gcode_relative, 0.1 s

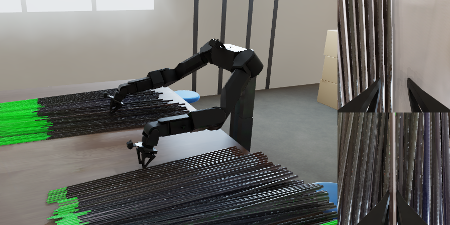R 637 -373 57, 50 -1 -87, -2 -100 0, 9. L 622 321 31, 30 3 -95, 11 -99 0, 42. Camera 987 1688 805, -32 -88 -34, -94 34 0

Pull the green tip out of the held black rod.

T1 G91 G1 X-1.3 Y0.0 Z-2.2 A0.0 B0.0 C0.0 S0.0
T2 G91 G1 X0.0 Y0.0 Z0.0 A0.0 B0.0 C0.0 S42.2
